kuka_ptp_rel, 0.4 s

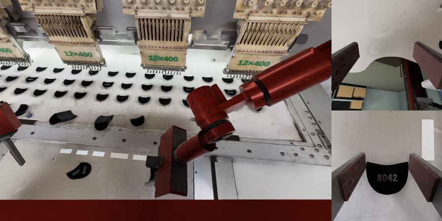R joints 16 106 -22 -95 90 37 29, 266 48 27, 3 47 -88, 100 -7 0, 52. L joints -44 24 48 -112 -130 93 -62, 271 461 80, -46 -22 -86, 44 -90 0, 67. Torso joints 590. Base. Head 0 52. Camera 113 1 534, 62 0 -78, 0 -100 0

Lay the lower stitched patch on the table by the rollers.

R: PTP_REL {A1 -1.11, A2 0.57, A3 -1.01, A4 0.35, A5 -1.25, A6 -0.66, A7 0.63}
R: GRIP(47.5)
L: GRIP(66.9)
